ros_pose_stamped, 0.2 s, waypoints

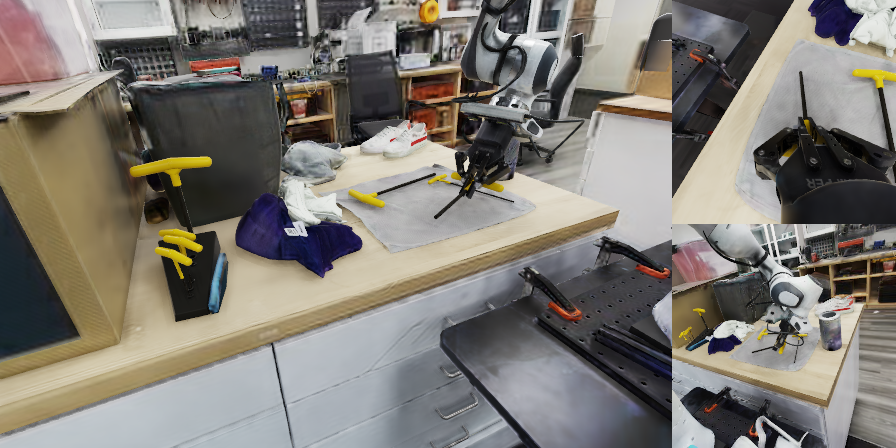R 466 -5 44, -17 60 -78, 94 33 5, 12. Camera -104 561 374, 82 -33 -47, -40 -91 -6
pose: {position: {x: 0.4662, y: -0.0045, z: 0.0443}, orientation: {x: -0.541, y: -0.774, z: -0.209, w: 0.254}}
gripper: {position: 0.0121}

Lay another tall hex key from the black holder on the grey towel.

pose: {position: {x: 0.4706, y: -0.0099, z: 0.0274}, orientation: {x: -0.543, y: -0.770, z: -0.209, w: 0.260}}
gripper: {position: 0.0002}
